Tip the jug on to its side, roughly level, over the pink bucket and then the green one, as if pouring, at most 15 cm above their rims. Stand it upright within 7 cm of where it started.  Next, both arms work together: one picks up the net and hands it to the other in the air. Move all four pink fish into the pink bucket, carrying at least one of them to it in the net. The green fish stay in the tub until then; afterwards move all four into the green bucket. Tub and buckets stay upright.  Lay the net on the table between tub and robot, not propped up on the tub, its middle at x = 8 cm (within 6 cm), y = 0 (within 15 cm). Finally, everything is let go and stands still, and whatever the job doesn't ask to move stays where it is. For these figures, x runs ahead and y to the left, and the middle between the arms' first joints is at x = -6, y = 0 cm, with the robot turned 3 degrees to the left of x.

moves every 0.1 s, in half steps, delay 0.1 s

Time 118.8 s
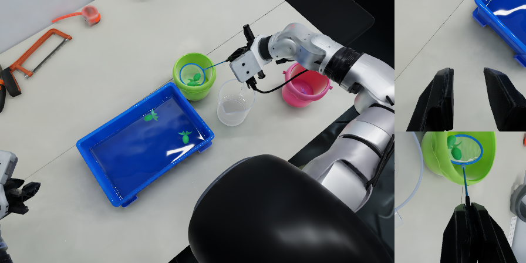C572 R520646345441575529445436554004e577602298 L416638266504589545598506481031e449597217

R494506497531464496497
R494504497531464496497
R493502496531464496497
R493502496531466496497
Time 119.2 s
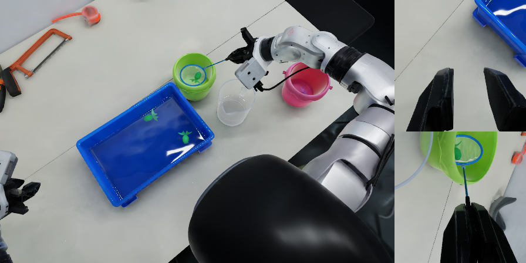C572 R520646346437571531434430528004e577603298 L416638266504589545598506481031e449597217

R493502496530466497497
R494502495530466497497
R494502495531464496497
R494502495531464496497
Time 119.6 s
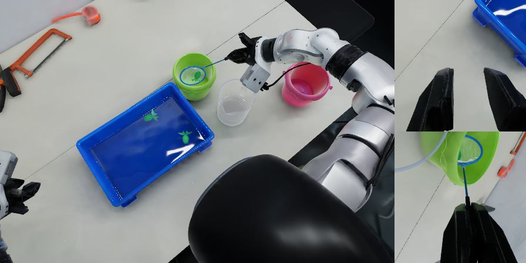C572 R519645346433567531429429500004e576603298 L416638266504589545598506481031e449597217

R493498496531466496497
R494502495531466496497
R494500495531466496497
R491498495531464496497
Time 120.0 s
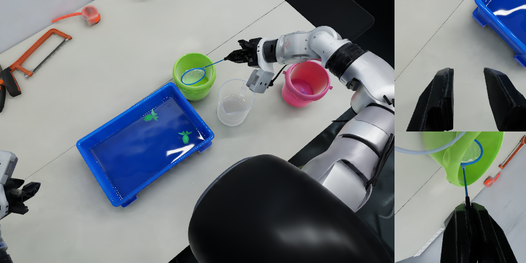C572 R518645346429563530430434473004e576603299 L416638266504589545598506481031e449597217

R494498495531464496497
R497502494520476496497
R498506496508490497497
R496502496
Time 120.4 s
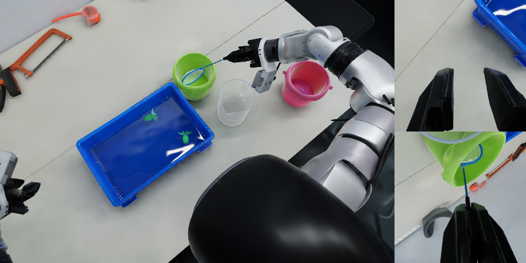C572 R518644345425561527435442452004e576603299 L416638266504589545598506481031e449597217

R497502497
R498502496
R498502496
R498502496
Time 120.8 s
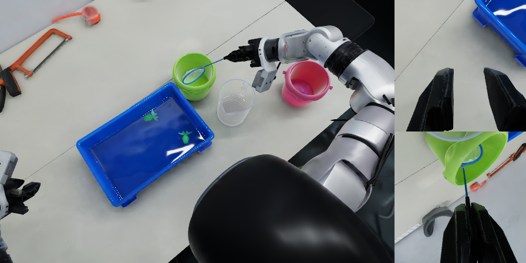C572 R518645346426561527435442451004e576603299 L416638266504589545598506481031e449597217

R497500497
hold
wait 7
R500494500493506502497
R500488500486514504497
